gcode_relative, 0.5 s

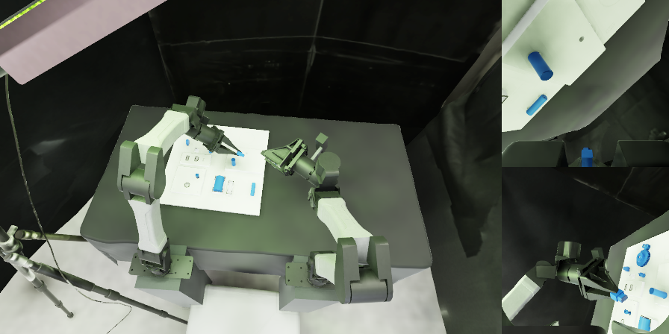R 295 -67 225, 62 79 0, 29 -23 -93, 60. L 352 32 158, 1 -78 -63, 67 -46 58, 10. Camera -170 -43 932, 52 3 -86, 6 -100 1

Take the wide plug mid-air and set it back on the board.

T1 G91 G1 X0.6 Y9.0 Z5.6 A4.5 B-1.4 C-0.6 S59.5
T2 G91 G1 X-8.9 Y-15.2 Z31.1 A-8.4 B13.0 C1.9 S0.0
